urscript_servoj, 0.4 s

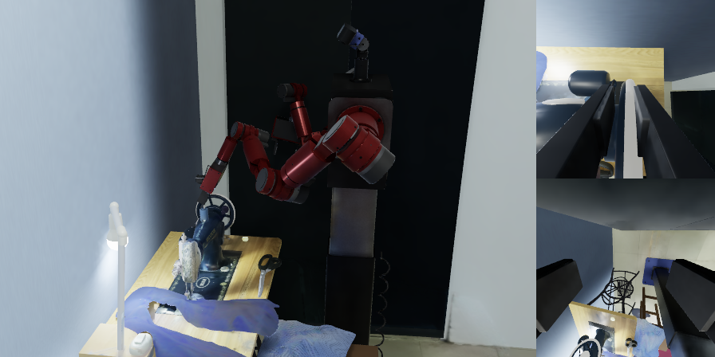R joints 143 -123 102 117 -60 -140 -132, 287 -430 214, 22 -1 -97, -97 -4 -22, 78. L joints -129 -118 151 -65 1 96 -65, 514 73 199, 44 0 -90, 0 -100 0, 16. Camera 42 1831 932, 13 -93 -34, -99 -14 0
servoj([2.4948, -2.1429, 1.7773, 2.0406, -1.0391, -2.4518, -2.3084]) # right
rq_move(0) # right
servoj([-2.2600, -2.0568, 2.6386, -1.1346, 0.0171, 1.6703, -1.1298]) # left
rq_move(202) # left

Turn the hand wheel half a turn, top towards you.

servoj([-2.1737, -2.0621, 2.6667, -1.2637, 0.1316, 1.7477, -1.1297]) # left
rq_move(206) # left
